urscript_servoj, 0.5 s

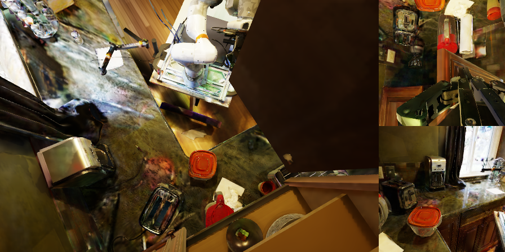R joints 16 -79 26 -138 9 115 21, 194 258 543, 79 19 -58, -24 97 0, 0. Camera 650 207 1396, -21 -8 -97, -34 94 0
servoj([0.2728, -1.3850, 0.4591, -2.4008, 0.1627, 1.9990, 0.3600])
rq_move(254)

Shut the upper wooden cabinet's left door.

servoj([0.2947, -1.3269, 0.2917, -2.5072, 0.1134, 2.1650, 0.1958])
rq_move(255)
